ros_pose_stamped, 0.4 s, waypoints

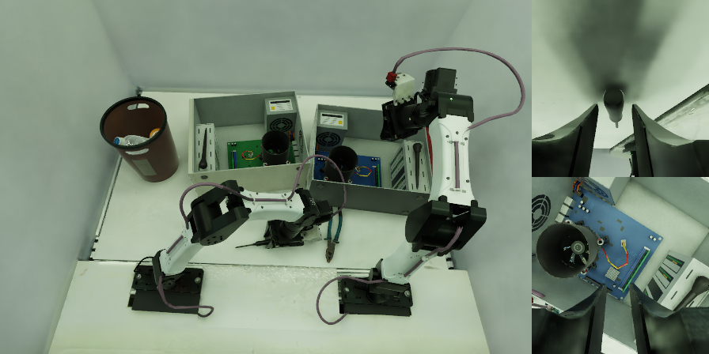R 390 -301 274, 52 31 -80, 47 -88 -4, 24. L 136 13 18, -5 21 -98, -97 -23 0, 34. Camera -170 11 990, 48 3 -88, 6 -100 0
right_pose: {position: {x: 0.3896, y: -0.3012, z: 0.2741}, orientation: {x: -0.922, y: -0.221, z: -0.303, w: 0.097}}
right_gripper: {position: 0.0237}
left_pose: {position: {x: 0.1357, y: 0.0134, z: 0.0182}, orientation: {x: -0.778, y: 0.618, z: 0.087, w: 0.069}}
left_gripper: {position: 0.0338}

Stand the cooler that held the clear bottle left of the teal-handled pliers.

right_pose: {position: {x: 0.4236, y: -0.3009, z: 0.2184}, orientation: {x: -0.920, y: -0.252, z: -0.290, w: 0.080}}
right_gripper: {position: 0.0240}
left_pose: {position: {x: 0.1424, y: 0.0037, z: 0.0761}, orientation: {x: -0.775, y: 0.629, z: 0.049, w: 0.030}}
left_gripper: {position: 0.0261}
